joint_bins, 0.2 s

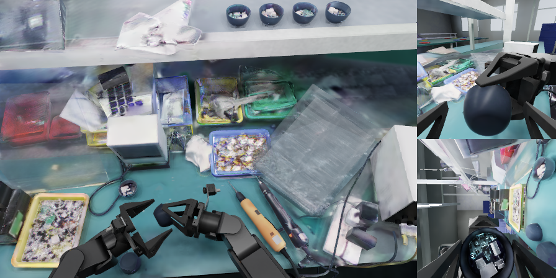R joints -9 0 29 -64 -94 18 43, 385 100 174, 34 94 -1, -1 -1 -100, 61. L joints 4 -28 -24 75 10 -43 28, 371 123 180, 51 -86 0, -86 -51 0, 91. Camera 111 13 940, 54 -4 -84, -7 -100 0

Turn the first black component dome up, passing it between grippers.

128 128 128 130 127 129 129 120 128 128 128 128 128 128 127 233
